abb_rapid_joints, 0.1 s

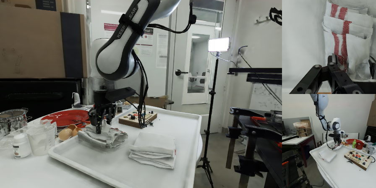R joints 8 58 -2 -90 -2 150 13, 676 78 55, 2 -2 -100, 8 100 -2, 48. Camera 329 489 303, 40 -90 -18, -91 -41 2
MoveAbsJ [7.9,58.0,-1.7,-90.0,-2.0,150.0,13.3], vmax, fine, tool0;
g_MoveTo 48.2;

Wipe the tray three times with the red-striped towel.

MoveAbsJ [3.0,56.7,-0.6,-93.7,-1.4,151.4,8.3], vmax, fine, tool0;
g_MoveTo 8.4;
